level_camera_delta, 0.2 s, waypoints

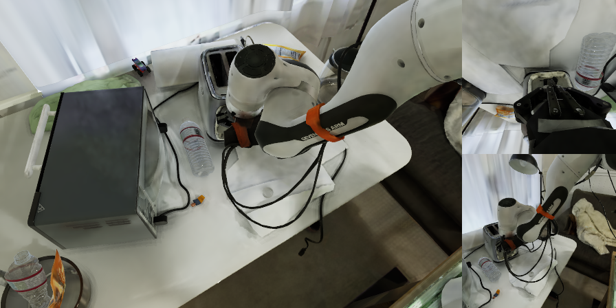R 29 673 513, -5 95 30, -99 -1 -16, 0. Camera 768, 1 85 53, 100 -1 0

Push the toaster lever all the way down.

R508478475500500499540
